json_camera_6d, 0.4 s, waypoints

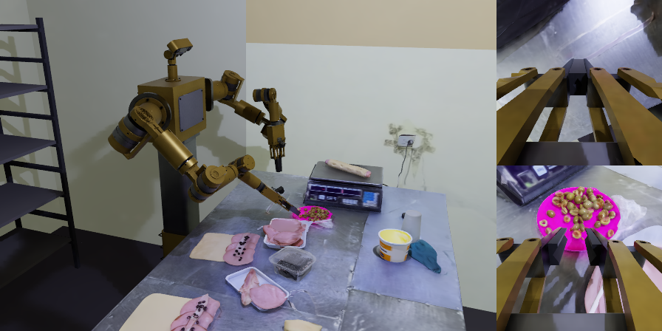R 213 204 1983, 72 51 47, 35 33 -88, 27. L 155 17 2206, 10 97 24, -75 23 -63, 0. Camera 914, 0 -94 -34
{"right": {"position": [0.213, 0.204, 1.983], "rotation": [0.602, -0.796, -0.059, 0.345, 0.326, -0.880], "gripper": 0.027}, "left": {"position": [0.155, 0.017, 2.206], "rotation": [0.659, 0.116, -0.743, -0.746, 0.226, -0.626], "gripper": 0.000}}

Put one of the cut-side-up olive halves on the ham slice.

{"right": {"position": [0.223, 0.216, 1.990], "rotation": [0.601, -0.797, -0.059, 0.345, 0.326, -0.880], "gripper": 0.021}, "left": {"position": [0.154, 0.017, 2.206], "rotation": [0.657, 0.116, -0.745, -0.747, 0.226, -0.625], "gripper": 0.000}}
